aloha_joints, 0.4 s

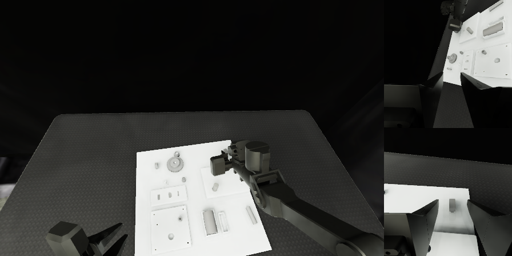R joints 11 118 68 18 0 1, 541 -148 59, 83 16 -54, 18 -98 -1, 45. L joints -6 48 32 -13 22 70, 288 157 187, 77 -46 -45, -59 -26 -76, 27. Camera 232 25 602, 61 -6 -79, -7 -100 3
[-0.100, 0.837, 0.563, -0.227, 0.384, 1.223, 0.31, 0.184, 2.066, 1.182, 0.318, -0.003, 0.009, 0.53]

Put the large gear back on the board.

[0.192, 0.841, 0.566, -0.230, 0.385, 1.224, 0.31, 0.184, 2.066, 1.182, 0.318, -0.003, 0.009, 0.52]
